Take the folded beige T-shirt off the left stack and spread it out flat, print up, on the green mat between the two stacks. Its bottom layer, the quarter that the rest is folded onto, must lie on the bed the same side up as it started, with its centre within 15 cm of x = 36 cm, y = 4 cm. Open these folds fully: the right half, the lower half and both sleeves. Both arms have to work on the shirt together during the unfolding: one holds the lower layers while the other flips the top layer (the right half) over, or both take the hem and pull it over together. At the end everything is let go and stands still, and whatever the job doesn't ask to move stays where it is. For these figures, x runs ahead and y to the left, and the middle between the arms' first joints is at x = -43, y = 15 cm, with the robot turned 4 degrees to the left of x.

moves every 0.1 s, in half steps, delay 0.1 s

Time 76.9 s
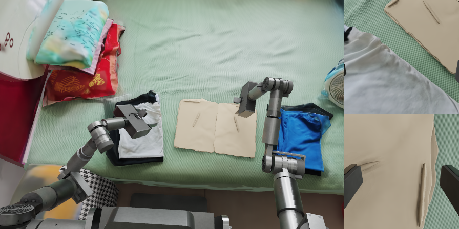C564 R585781395486598516519487597059e599738310 L476754367556571544562500422080e392759300

R511496513502500500500
R509496512
R506498510
R506498508
R506498508500502498500
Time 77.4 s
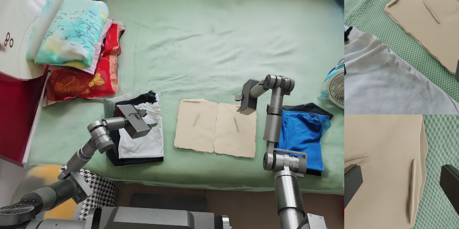C564 R587780398486598516519486597059e600736312 L476754367556571544562500422080e392759300

R506500508e490496502
R504500506e488498503
R500498506
R502498506
R504498506
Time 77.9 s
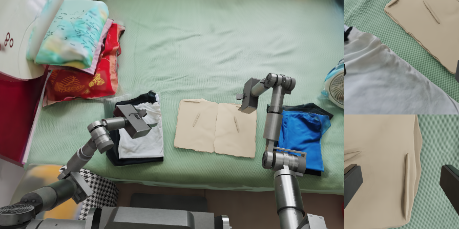C564 R589780399488598517520486597059e599734313 L476754367556571544562500422080e392759300

R504500504
R504500504
R504500504
R504498504
R502498504
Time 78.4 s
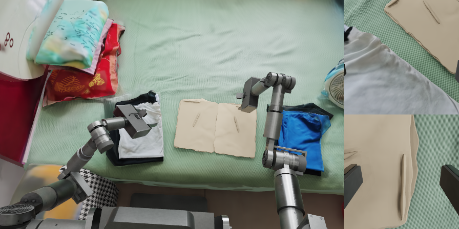C564 R589780400487598517520486597059e599733313 L476754367556571544562500422080e392759300

R502498504502500500500e490500500
R504500504e490502500
R500500504
R502500504
R502500504
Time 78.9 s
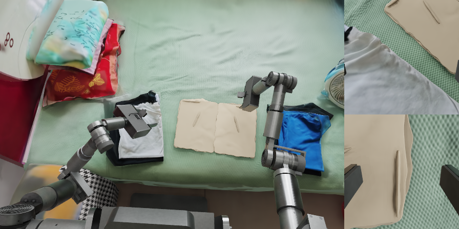C564 R591780402487598518520485597059e598732314 L476754367556571544562500422080e392759300

hold
hold
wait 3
R506510500498502494494
R510522501493504488494
R510526500491504488494
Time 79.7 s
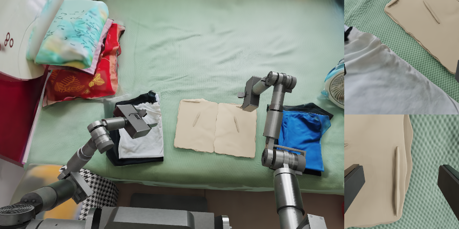C564 R592782402490598516520486597055e598732314 L476754367556571544562500422080e392759300

R504514500494502494495
R504514502496502494488
R508518502494504490489
R506518500494504492500
R504514500496502494500
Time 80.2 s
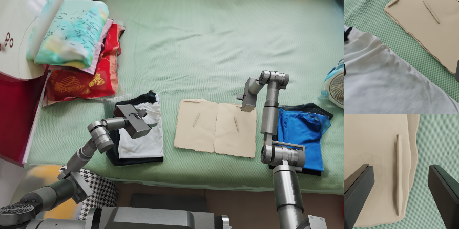C564 R594787402499599510522490597041e596728317 L476754367556571544562500422080e392759300

R504512500496502494500
R502510500498500496494
R500510502500500500494
R500512502500500500487e488500501
R500512500498500500487e486500501
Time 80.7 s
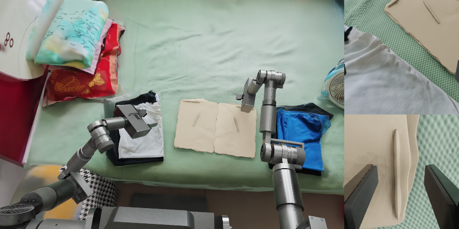C564 R596790403503600508523491597031e595727318 L476754367556571544562500422080e392759300

R490510499500500502492
R496508500
R500510500
R500508500
R500508500
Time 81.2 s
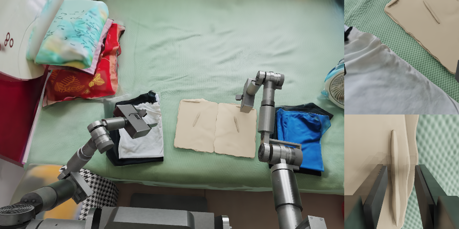C564 R595792403503600509523491597020e594727318 L476754367556571544562500422080e392759300

R500506500
R500506500
R500504500
R500504498
R500506500
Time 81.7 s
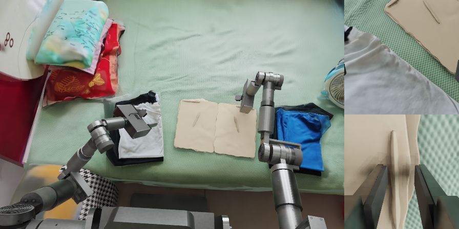C564 R595793403503600509523491597020e594727318 L476754367556571544562500422080e392759300

R500506500
R500504500
R500504500
R500506500
R500506500
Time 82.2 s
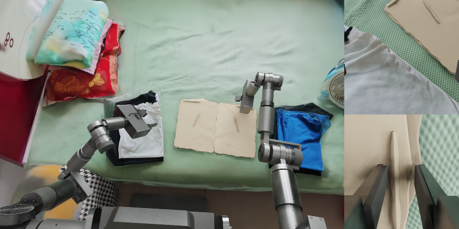C564 R595795403503600509523491597020e594727318 L476754367556571544562500422080e392759300

R500506498e488496501
R500504500e488496501
R492504498
hold
hold
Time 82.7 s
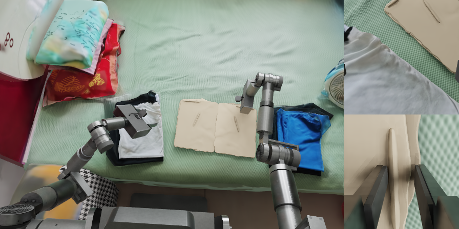C564 R596795403503600509523491597020e592727317 L476754367556571544562500422080e392759300

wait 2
R498498498
R498496494
R500496494500500500494
R500500496500500500494
R500502498
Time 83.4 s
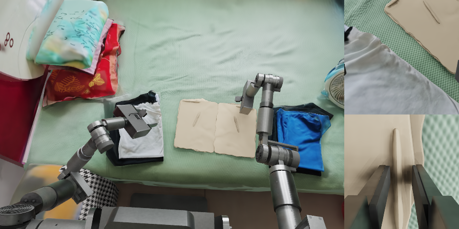C564 R596795403503600509523490597016e592728317 L476754367556571544562500422080e392759300

R500504500
R500504500
R500504500
R500506500
R500506500
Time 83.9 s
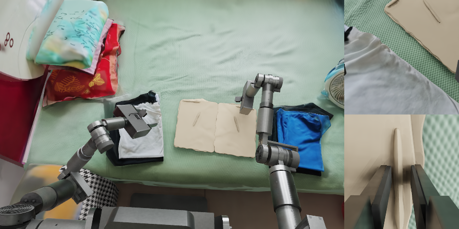C564 R596796403503600509523490597014e592728317 L476754367556571544562500422080e392759300

R500506500
hold
hold
hold
hold
R500500498498500500491
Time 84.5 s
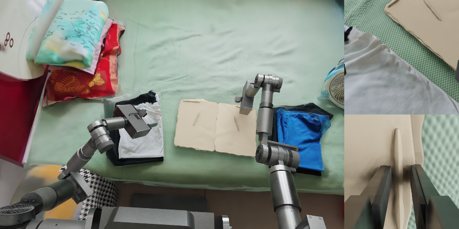C564 R595796403503600509523490597014e592728317 L476754367556571544562500422080e392759300

R500500498498500500491
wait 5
R500502500500500500505
hold
hold
R500500500500500500490
R502500500
R500502498500500500495
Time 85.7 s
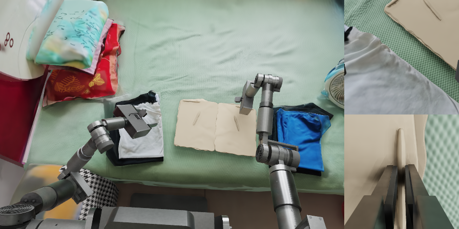C564 R595796402503600508523491597005e592728317 L476754367556571544562500422080e392759300

hold
hold
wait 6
R502490498502500500497
R502478498506500500498
R500474498508500500498
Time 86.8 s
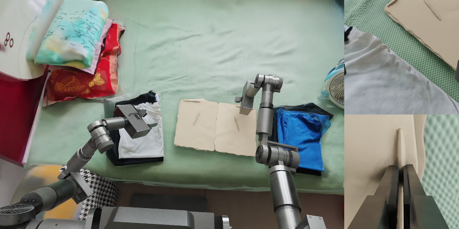C564 R595795402503599510523490597003e592729316 L476754367556571544562500422080e392759300

R500476498506500500498
R500476498506500498498
R500478498506500498498
R500478500508500500498
R500474502508500500498
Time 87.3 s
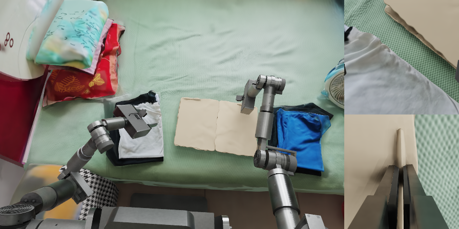C564 R595788402504599516523483596003e591734313 L476754367556571544562500422080e392759300

R498474502508500498498
R498472504510500498498
R498474508510500500498
R501476512510500500498
R501474512510500498498
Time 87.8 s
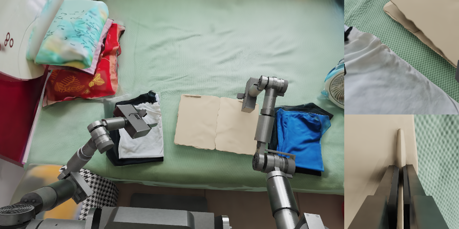C564 R595781403505597524523475594003e590737311 L476754367556571544562500422080e392759300

R499476512510500498498
R499478516510500500498
R501480518510500500498
R501480520508498498498
R499480518508498498498
